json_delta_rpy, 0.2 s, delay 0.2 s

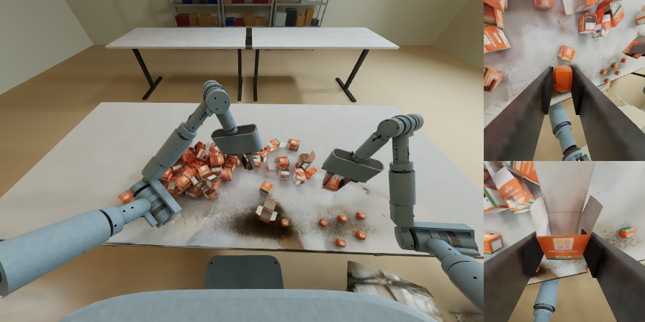R 480 -378 140, -1 5 -100, -39 -92 -4, 47. L 521 -24 229, -7 -33 -94, -21 -92 34, 23. Base. Camera 170 2 717, 60 0 -80, 0 -100 -1

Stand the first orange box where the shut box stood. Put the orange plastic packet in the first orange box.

{"right": {"position": {"x": 5.1, "y": 31.7, "z": -1.7}, "rotation": {"roll": -0.5, "pitch": -7.9, "yaw": 15.0}, "grip": 0.50}, "left": {"position": {"x": 2.3, "y": -1.7, "z": -3.3}, "rotation": {"roll": 0.4, "pitch": -0.2, "yaw": 0.3}, "grip": 0.24}}
